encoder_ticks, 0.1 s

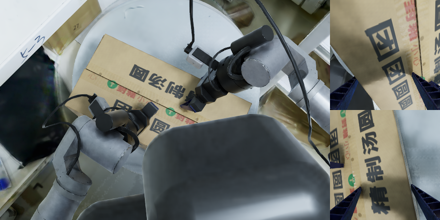R joints -25 -38 31 -97 -64 68 -100, 330 -87 169, 10 56 -82, 67 -65 -37, 103. L joints -6 23 -32 -122 21 85 12, 265 66 169, 26 -26 -93, 52 -77 36, 103. Camera 96 31 1196, 19 -4 -98, -18 -98 0
1763,1620,2395,947,1315,2826,906,103,1977,2315,1679,658,2284,3010,2186,103

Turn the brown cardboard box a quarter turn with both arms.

1785,1617,2391,914,1338,2821,955,102,1949,2316,1681,678,2287,2999,2207,103
